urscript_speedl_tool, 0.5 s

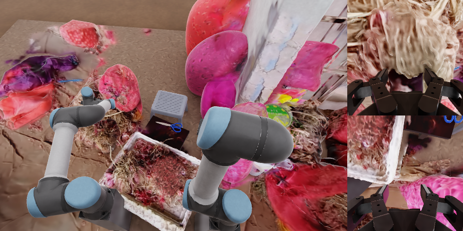R 230 1039 531, -2 100 2, 26 -1 97, 55. L -652 1333 1067, -23 87 44, -95 -30 9, 63. Camera 1630, 2 82 57, 100 -3 0

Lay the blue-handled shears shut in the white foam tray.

speedl(in_tool([0.205, 0.160, 0.063, 0.01, -0.01, 0.00]), a=5) # right
rq_move(105) # right
speedl(in_tool([0.001, 0.000, -0.018, 0.00, 0.00, 0.00]), a=5) # left
rq_move(1) # left
